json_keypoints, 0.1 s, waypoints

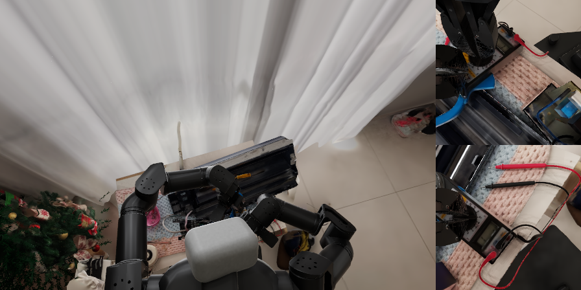R 262 -130 55, 22 4 -98, -73 67 -14, 4. L 300 -110 67, -15 -22 -96, 56 78 -27, 0. Camera 74 10 1312, 41 -3 -91, -3 -100 1
{"right": {"points": [235.8, -134.3, 171.9, 270.6, -138.2, 56.5, 252.7, -121.9, 53.1]}, "left": {"points": [317.2, -83.8, 182.8, 305.3, -102.5, 64.4, 294.1, -118.2, 69.7]}}

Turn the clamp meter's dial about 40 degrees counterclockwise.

{"right": {"points": [236.5, -134.0, 171.6, 270.0, -136.3, 56.0, 255.2, -123.3, 53.1]}, "left": {"points": [317.8, -82.9, 182.4, 306.2, -101.1, 63.9, 295.0, -116.9, 69.1]}}
